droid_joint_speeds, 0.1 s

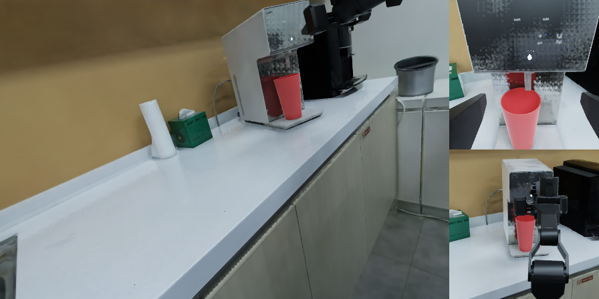R joints -34 85 80 -6 -14 -2, 416 -233 288, 92 -34 -18, -35 -94 -1, 80. Camera 113 443 246, 74 -60 -32, -67 -69 -26

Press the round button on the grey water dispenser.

[-0.01, -0.05, -0.03, -0.01, 0.00, 0.00, 0.00]
